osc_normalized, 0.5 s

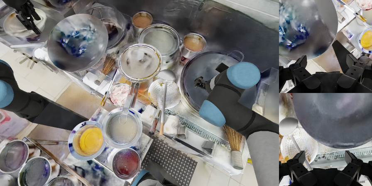R 515 -354 332, 25 2 -97, -16 -99 -6, 85. L 337 443 499, 1 0 -100, -66 -75 -1, 85. Camera 140 -200 929, 32 19 -93, 51 -86 0

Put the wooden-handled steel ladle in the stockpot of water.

[-0.006, 0.525, -0.524, -0.025, -0.180, 0.398, -1.00, 0.000, 0.000, 0.000, 0.000, 0.000, 0.000, -1.00]
